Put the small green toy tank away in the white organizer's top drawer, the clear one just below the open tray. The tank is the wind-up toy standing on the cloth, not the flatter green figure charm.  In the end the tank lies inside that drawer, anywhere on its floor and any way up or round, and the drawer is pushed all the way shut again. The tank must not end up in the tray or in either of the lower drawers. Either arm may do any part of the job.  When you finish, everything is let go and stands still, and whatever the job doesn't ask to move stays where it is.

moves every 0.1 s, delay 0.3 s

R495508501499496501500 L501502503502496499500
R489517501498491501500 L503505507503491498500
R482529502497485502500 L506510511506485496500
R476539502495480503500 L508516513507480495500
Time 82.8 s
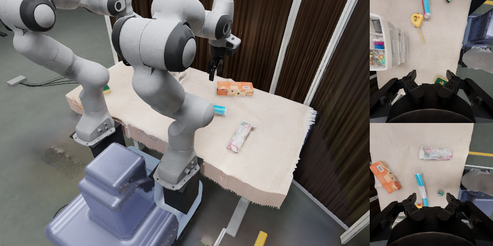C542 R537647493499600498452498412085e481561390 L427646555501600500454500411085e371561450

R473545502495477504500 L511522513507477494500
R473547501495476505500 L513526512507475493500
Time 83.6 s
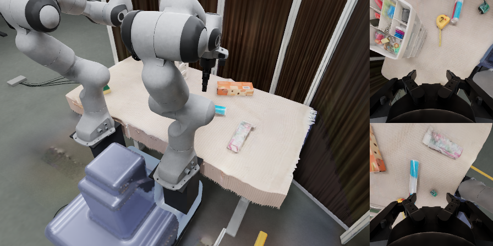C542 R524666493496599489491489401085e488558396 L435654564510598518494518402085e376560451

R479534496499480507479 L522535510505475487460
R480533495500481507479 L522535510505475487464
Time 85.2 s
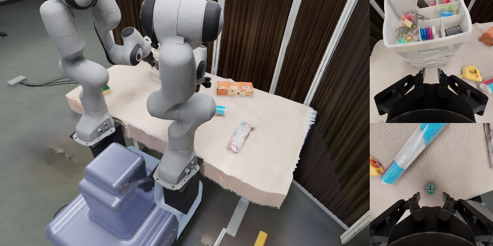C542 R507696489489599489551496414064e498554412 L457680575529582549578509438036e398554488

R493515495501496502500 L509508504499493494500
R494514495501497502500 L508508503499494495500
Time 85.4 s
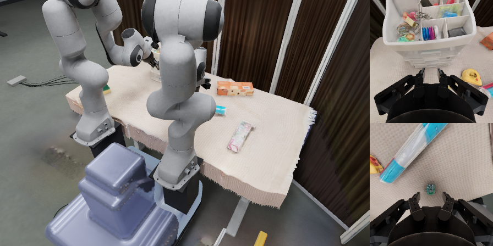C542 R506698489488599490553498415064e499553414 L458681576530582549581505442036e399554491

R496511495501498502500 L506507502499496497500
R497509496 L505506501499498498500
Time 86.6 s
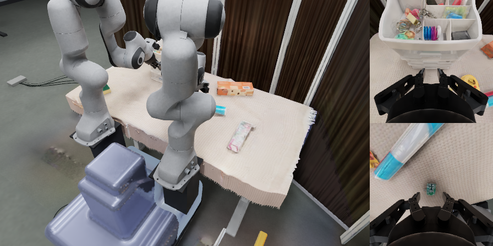C542 R504702488487599491556500417064e500553417 L460684577531581550585500448036e402555495

hold
R500507500500502500500 L504497507
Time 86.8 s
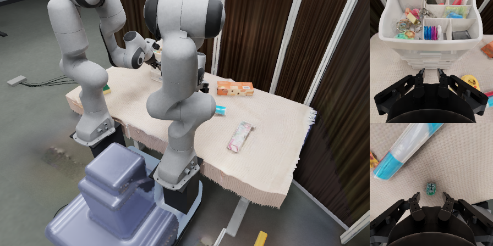C542 R504702488487599491556500417064e500553418 L460684577531581550585500448036e402555495

R499514500500504500500 L507496514498501501500
R499521499499506500500 L510497519
R499524498499506500500 L510499519
R499522498498504499500 L507502517
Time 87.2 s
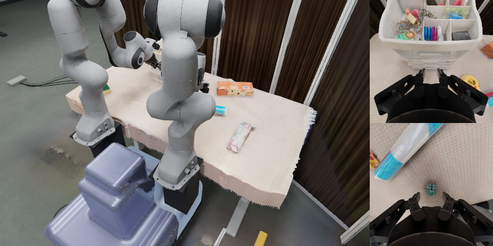C542 R504703488486599492555501417064e500553418 L461683578531580551585500448036e402555496

R500520498 L504504513
R499516499 L501505510
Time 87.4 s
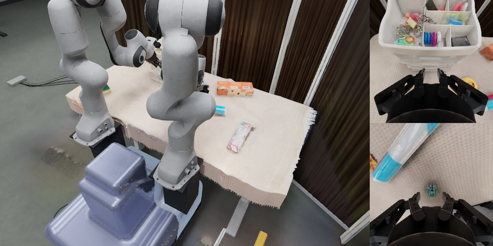C542 R503705488486599493552502415064e500553422 L463682580532580550585499448036e402556496

R499513501 L500504509
R499511502 L499504507
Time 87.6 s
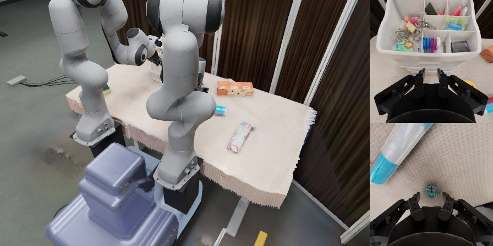C542 R503708488486599493550501414064e500553427 L464681583532580550585498448036e403556497

R499510503 L499503507
R499510503 L500503507
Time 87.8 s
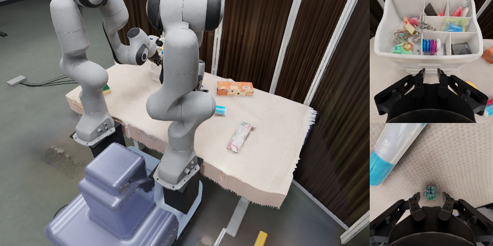C542 R503711487486599492550500413064e500554430 L465682584532581550585499448036e404556498

R500507504 L499503506
R500506504 L499503505
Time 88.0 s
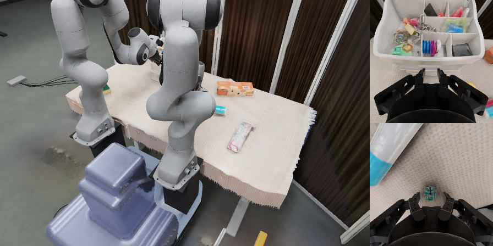C542 R503713486486599492550500413064e500554433 L466682585532581550585499448036e404557499

R500504505 L498503504
R500502505 L498502503
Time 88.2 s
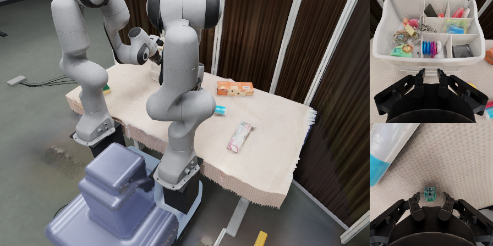C542 R503714486486599492550500413064e500554435 L466682585532581550585499448036e404557499

R500501506 L498502502
R499501506500500501460 L498502502
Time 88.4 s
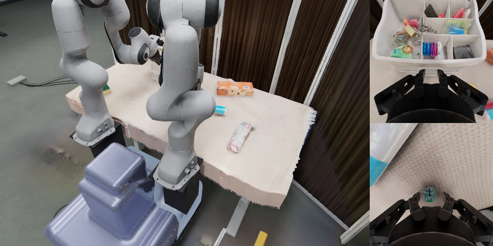C542 R503714486487599492550500413064e500555436 L466682586532581550585499448036e405557500

R499501505500500501460 L499502501
R499501504500500500460
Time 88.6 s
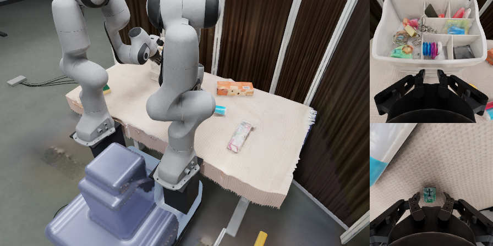C542 R503715486487599492550500413064e500555437 L466682586531581550585499448036e405557500

R500501502500500500460
R500500501500500500460
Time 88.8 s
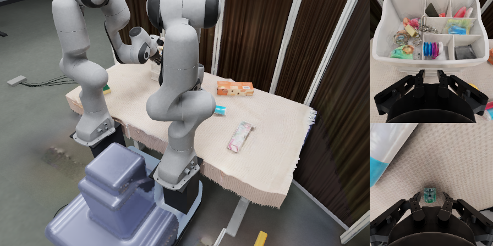C542 R503715487486599492550500413056e499555437 L466682586531581549585499448036e405557500

R500500500500500500467
R500500500500500500469
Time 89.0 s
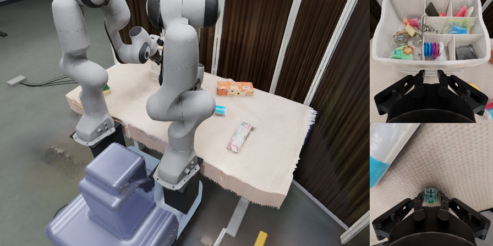C542 R503715487486599492550500413038e499555438 L466683587531582549585500447036e405557500

R500500500500500500469
R500500500500500500469
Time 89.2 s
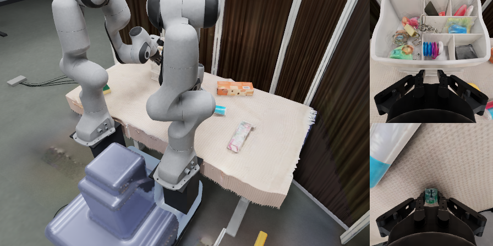C542 R503715487486599492550500413031e499555438 L466683586531582549585500447036e405557500

hold
hold
